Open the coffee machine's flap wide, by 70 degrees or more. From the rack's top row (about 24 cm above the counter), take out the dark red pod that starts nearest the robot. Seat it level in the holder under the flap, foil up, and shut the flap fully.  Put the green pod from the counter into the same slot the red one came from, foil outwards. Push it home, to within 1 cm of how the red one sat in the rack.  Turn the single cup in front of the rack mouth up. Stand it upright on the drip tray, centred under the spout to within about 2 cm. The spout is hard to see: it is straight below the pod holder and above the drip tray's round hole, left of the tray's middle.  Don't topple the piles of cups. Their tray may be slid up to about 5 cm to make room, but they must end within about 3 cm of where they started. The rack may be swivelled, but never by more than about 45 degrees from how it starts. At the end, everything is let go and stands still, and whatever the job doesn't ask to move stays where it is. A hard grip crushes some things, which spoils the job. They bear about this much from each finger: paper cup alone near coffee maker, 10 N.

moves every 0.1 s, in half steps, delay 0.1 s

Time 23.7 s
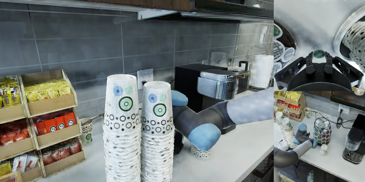C518 R504616375467594511468500405044

R500500500500500500485
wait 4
R503476498
R505452497
R528416492
R547398488
R579384483494514506490
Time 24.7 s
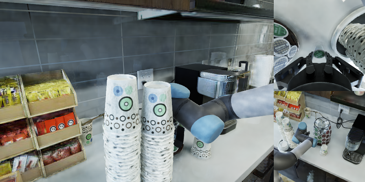C518 R506608373468594510468499405044

R594384481488530512490
R599400490474562523490
R592416498463584532490
R585432505454602537490
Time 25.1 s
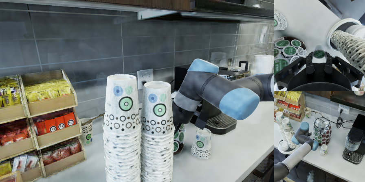C518 R522589370462592508447486416044

R583436506453604538490
R577444512450604537490
R576446518448602538490
R573450529443600537490
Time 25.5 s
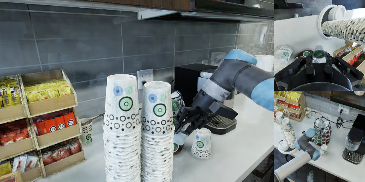C518 R537579372447584510417451473044

R570452535439596539490
R564456548433594540490
R559460556431590541490
R553464569427586541490
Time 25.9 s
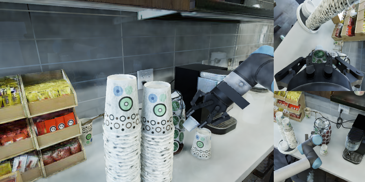C518 R549572379435575514437437544044

R551468577426584544490
R546470584425580545490
R547472586423578546490
R540476579431566541490
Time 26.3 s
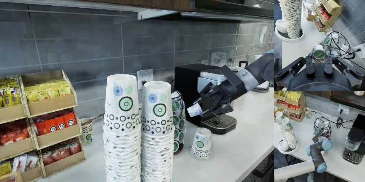C518 R558567392424563518488460591044

R535478570441558538490
R525484550460542526490
R521486539470532520490
R511490519486516508490
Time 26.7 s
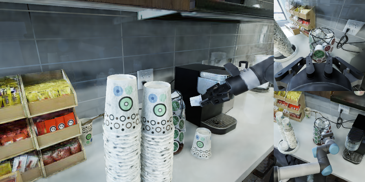C518 R564564403419553524526495596044

R506494510495506503490
R502494503
R501494502
R501494502
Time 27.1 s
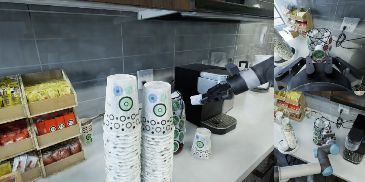C518 R565564405419552525530501595044

R501494502
R501496502
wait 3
R483502506
R467508511
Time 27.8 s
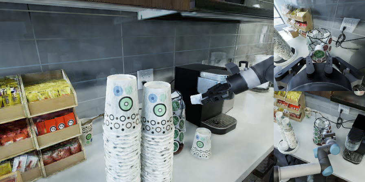C518 R564563405419552526530500595044

R455512515
R457514514
R459514513
R460514510
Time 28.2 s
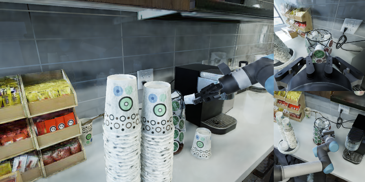C518 R557564408419552526530499595044

R464514510
R467512508
R474512507
R478510506
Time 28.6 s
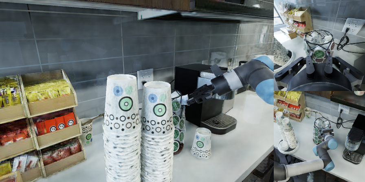C518 R551566410419552526530499595044

R486506504
R492504502
hold
hold
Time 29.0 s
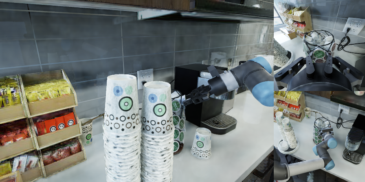C518 R549566411419552526530499595044

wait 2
R500502500499500503540
R500502500499500503540
R520500486499498503540
R537500473499494505530
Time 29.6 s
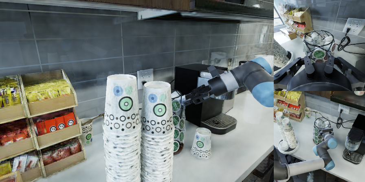C518 R549567410418551526530500595061

R541502436503486524518
R528506411504480542507
R514508407513490557500
R510504424519504563500
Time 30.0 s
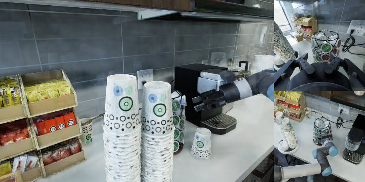C518 R555567399409537519522504598085

R519518454524530563500
R528524476522538557500
R525526492514536536500
R534540503511544522500
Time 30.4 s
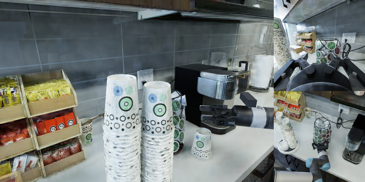C518 R558571391406498534534502594085

R530542503507538508500
R551576507506562510500
R563606504501568502500
R572630499497572495500
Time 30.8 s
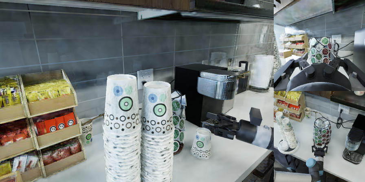C518 R564581391420490559559502581085

R558624491492556486500
R545614485489544486500
R526584489491526489500
R515564491493516492500
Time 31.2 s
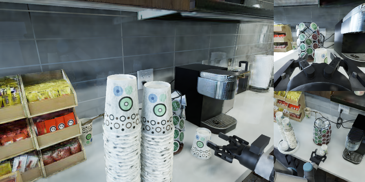C518 R573600390442496581581501558085

R505532497498506497500
R502516496
hold
hold
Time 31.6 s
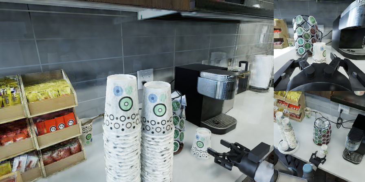C518 R575607389447500585585500553085

hold
R489512521
R475520543
R459520564
R456512571
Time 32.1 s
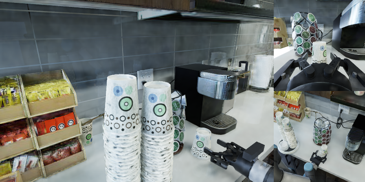C518 R572610394447500585585500553085

R462506560
R472502547
R488500523
R496498512
